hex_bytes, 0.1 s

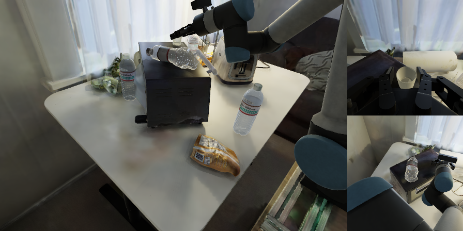R 31 228 823, -68 48 55, 63 0 78, 45. Camera 476, 4 62 78, 100 -6 0

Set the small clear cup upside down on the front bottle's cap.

8058037FF800800800772
